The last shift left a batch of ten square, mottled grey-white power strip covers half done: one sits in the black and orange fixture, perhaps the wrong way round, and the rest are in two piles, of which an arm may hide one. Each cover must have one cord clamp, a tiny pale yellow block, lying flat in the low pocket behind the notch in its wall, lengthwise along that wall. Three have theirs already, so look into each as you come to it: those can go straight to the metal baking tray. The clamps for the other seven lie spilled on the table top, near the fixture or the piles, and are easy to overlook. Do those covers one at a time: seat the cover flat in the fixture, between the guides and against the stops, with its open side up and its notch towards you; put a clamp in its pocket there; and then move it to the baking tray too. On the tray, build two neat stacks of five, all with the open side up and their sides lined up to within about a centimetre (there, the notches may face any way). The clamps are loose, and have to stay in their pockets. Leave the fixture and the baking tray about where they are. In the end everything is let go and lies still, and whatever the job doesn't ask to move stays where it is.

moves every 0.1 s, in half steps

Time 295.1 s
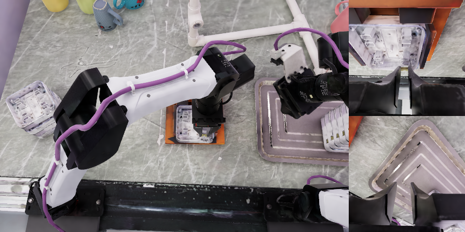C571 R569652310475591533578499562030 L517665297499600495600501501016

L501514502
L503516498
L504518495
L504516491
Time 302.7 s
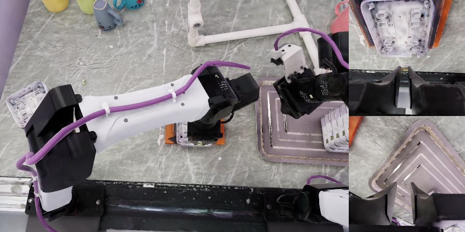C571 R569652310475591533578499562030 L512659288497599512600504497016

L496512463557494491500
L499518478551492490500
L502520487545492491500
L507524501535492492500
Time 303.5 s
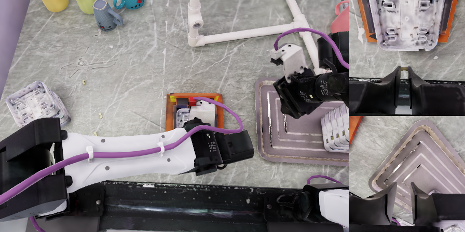C571 R569652310475591533578499562030 L510664282499592538600501500016

L508538518507496496500
L505536522506498499500
L501538527505498502500
L496536534506500503500
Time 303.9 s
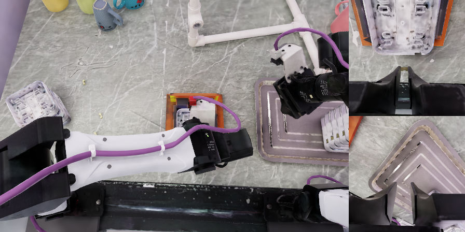C571 R569652310476591533578499562030 L512665284501592539600498502016

L494534538505500504500
L494530535505502504500
L495528532503504505500
L497528527504504507500
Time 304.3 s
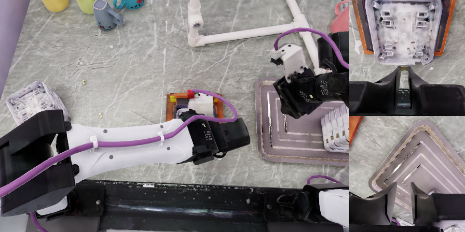C571 R569652310476591533578499562030 L511666288501592540600498503016

L497526523503504505500
L499524519503504505500
L499524519503502505500
L500524521
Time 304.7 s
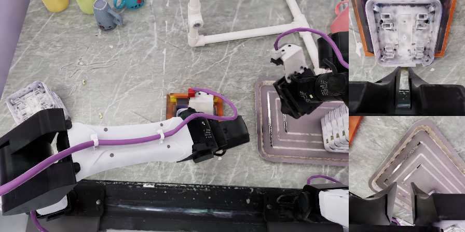C571 R569652310476591533578499562030 L511666289501592540600498501016

L500524521
L500524521
L500524521
L500524521505500504500
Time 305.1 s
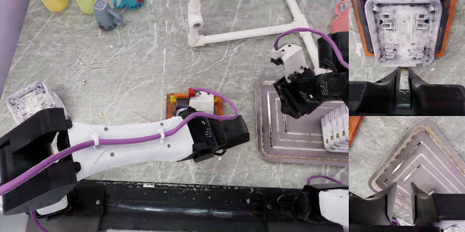C571 R569652310476591533578499562030 L511666289501592539600499500016

L499524519
L499522519
L499522519
L499522519
L500522521
L499522519
L499522519
L499522519
L500522521505498502500
L500522521505498502500
L502520515
L502518512
L502512508
L502506503
L503502496
L502498492
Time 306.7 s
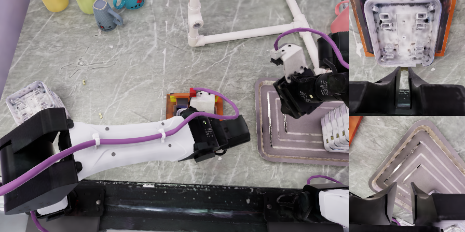C571 R569652310476591533578499562030 L511667289501592539600499500016

L502500487
L502502483
L501506481
L499512482
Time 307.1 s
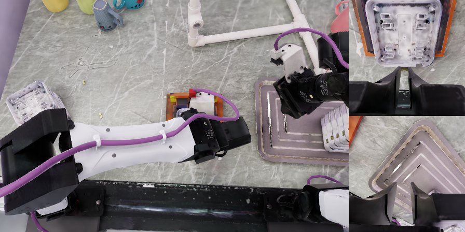C571 R569652310476591533578499562030 L511667289500591540600499501016

L500518484
L500522484
L498522485
L497522486
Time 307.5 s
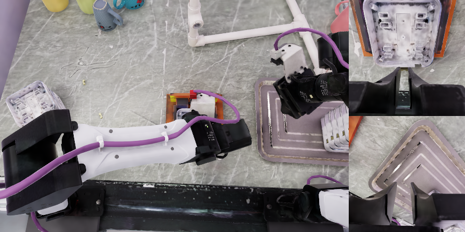C571 R569652310476591533578499562030 L511667288500591541600499501016

L497520486
L494518485
L494516485
L494516485
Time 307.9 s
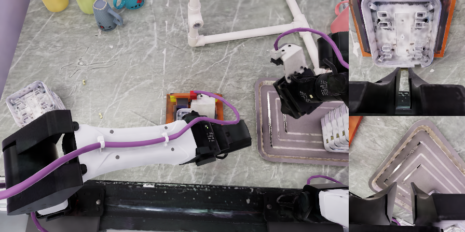C571 R569652310476591533578499562030 L512668288500591541600499501016

L494516485
L495514487
L500506491
L503498496
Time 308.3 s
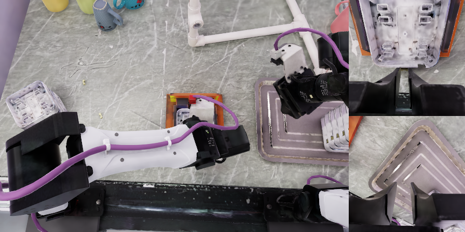C571 R569652310476591533578499562030 L511670287499591541600501501016

L502494499
L500494500
L500496500
L500496500
L500496500
L500496500
L500496500
L500496500
L500496500
L500496504
L498496508
L498496513
L500496516
L499496519
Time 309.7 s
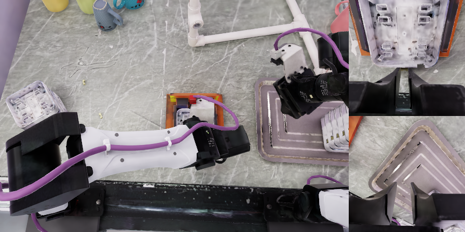C571 R569652310476591533578499562030 L511670287499591541600501501016

L500494525
L501494527
L503494526
L502494529
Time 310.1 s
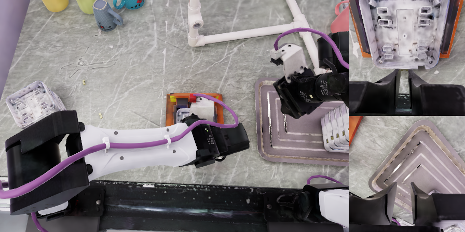C571 R569652310476591533578499562030 L510670287499591541600501500016

L503494530
L503494530
L504494532
L504494532
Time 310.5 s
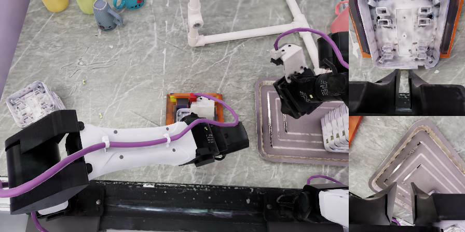C571 R569652310476591533578499562030 L510670287499592540600501499016

L504494532503496498500
L504494532503496498500
L503494530503496498500
L505496525
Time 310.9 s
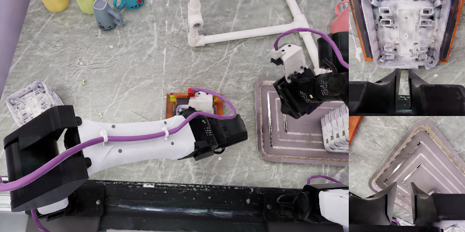C571 R569652310476591533578499562030 L510670291499592540600500501016

L507498508
L507500505
L506500503
L506500503
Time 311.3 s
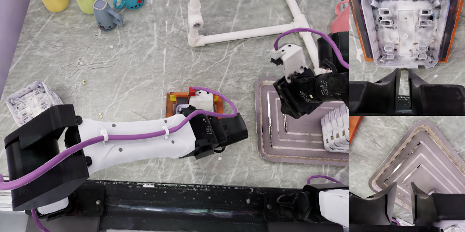C571 R569652310476591533578499562030 L510670291499592540600501500016

L506500503
L506500503
L506500503
L506500503
L506500503
L506500503
L505500504
L506498499
L508498493
L508490489
L507484484
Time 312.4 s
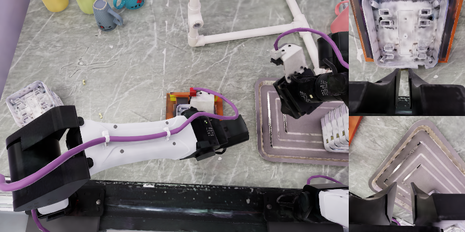C571 R569652310476591533578499562030 L510669291498591542600502500016

L507470480
L502458474
L495448478490500499500
L488440482485500502500
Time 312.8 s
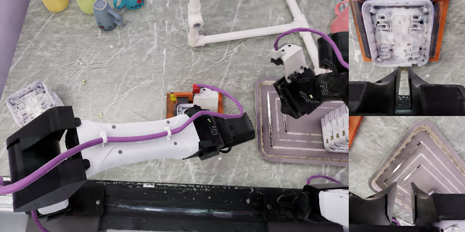C571 R569652310476591533578499562030 L514665293501589545600498502016

L484442484474502503500
L479450482463504507500
L476468486448506509500
L477488483435508511500
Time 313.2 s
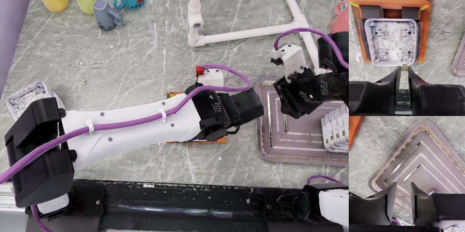C571 R569652310476591533578499562030 L518655299505591541600492505016

L477510476426512516500
L476522465420514517500
L475522452424516515500
L476516445428516510500
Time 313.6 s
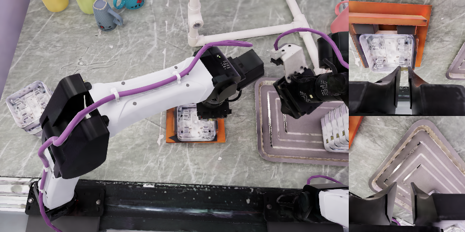C571 R569652310476591533578499562030 L520659307502598520600497506016

L476518436440514508500
L476522433448512506500
L475524431457510506500
L478524437463508504500
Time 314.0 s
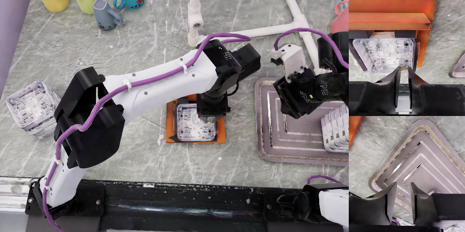C571 R569652310476591533578499562030 L520662306502600509600498503016

L478520439466506505500
L474520441469504506500
L475516443471504505500
L476512445471504505500
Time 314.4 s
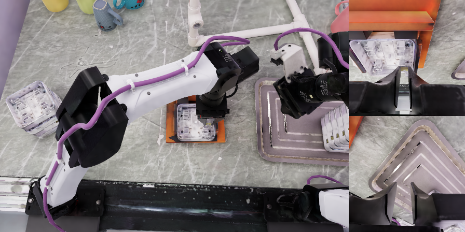C571 R569652310476591533578499562030 L519664305501600507600498502016

L477508446472504504500
L480504447472504504500
L477506446472504504500
L477506446471504505500
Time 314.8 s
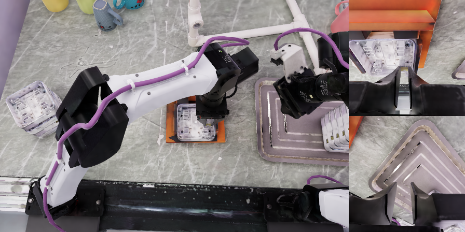C571 R569652310476591533578499562030 L519665304501600505600498502016

L479504450473504506500
L487496459479502503500
L490496469485502502500
L493498479489500501500
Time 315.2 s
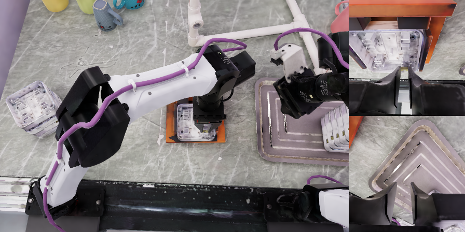C571 R569652310476591533578499562030 L517666299500600497600500501016

L498496488
L503494496
L504494503
L505496504
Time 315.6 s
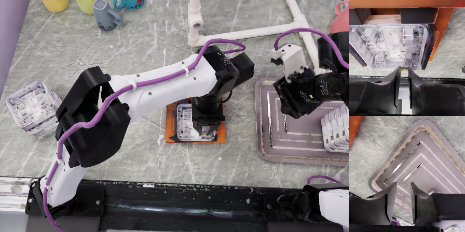C571 R569652310476591533578499562030 L516666298499600494600501501016

L505496504
L505496504
L505496504
L505496504
L505496504
L505496504
L505496504
L506496506
L505498509
L506504510
L503510510
L503516505
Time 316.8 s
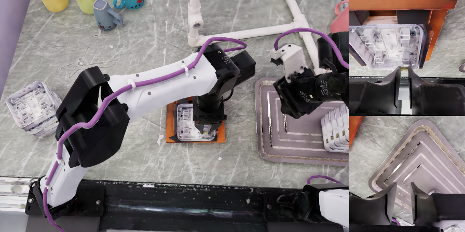C571 R569652310476591533578499562030 L517665299500600495600500501016

L504522500
L504524495
L507526492
L505528488
